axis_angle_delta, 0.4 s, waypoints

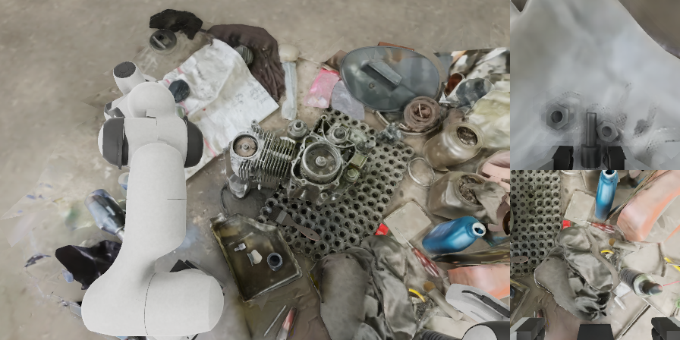R 329 -271 446, 1 -1 -100, 0 -100 1, 77. L 412 841 20, -2 8 -100, 97 23 0, 25. Camera 145 140 1113, 27 18 -95, 57 -82 0

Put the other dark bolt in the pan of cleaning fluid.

left position: 0.0 0.1 -0.2; rotation: 0.02 0.62 -0.78 0.8; gripper: 2.7
